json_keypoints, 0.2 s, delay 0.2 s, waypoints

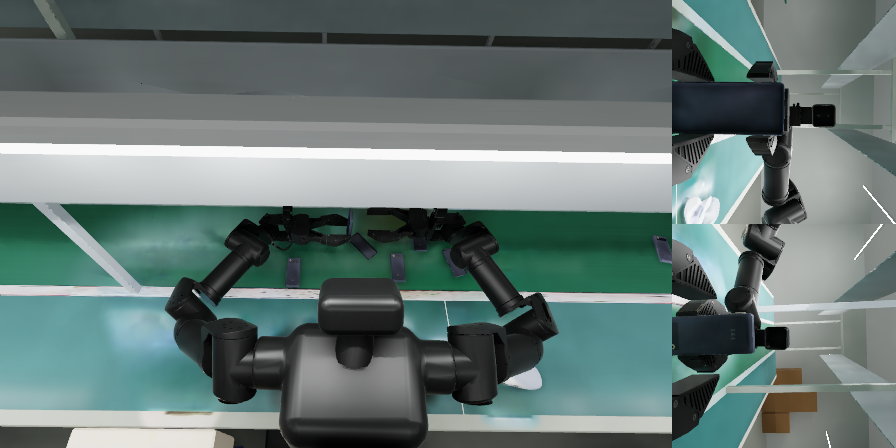R 457 -63 281, 1 100 -1, 100 -1 -1, 71. L 455 -1 236, 1 -100 -2, -100 -1 1, 47. Camera -181 43 1219, 56 -1 -83, 1 -100 1
{"right": {"points": [455.1, -183.4, 281.9, 411.0, -62.9, 280.9, 502.2, -64.0, 280.3]}, "left": {"points": [454.3, 119.1, 238.6, 421.4, -1.0, 236.1, 488.6, -0.6, 235.5]}}

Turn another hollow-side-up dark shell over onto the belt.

{"right": {"points": [455.2, -181.7, 282.4, 409.8, -61.5, 282.4, 501.5, -61.9, 282.4]}, "left": {"points": [455.9, 118.4, 240.0, 431.5, -1.8, 239.2, 481.8, -1.4, 239.2]}}
